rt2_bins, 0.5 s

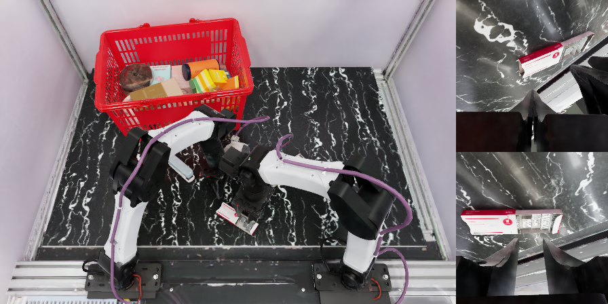R 163 -25 48, -1 0 -100, -55 -83 1, 31. L 225 47 58, -41 -29 -87, -47 -75 47, 0. Camera -170 13 957, 51 1 -86, 0 -100 -1

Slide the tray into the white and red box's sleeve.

0 113 104 127 153 98 124 173 128 128 128 128 128 128 254
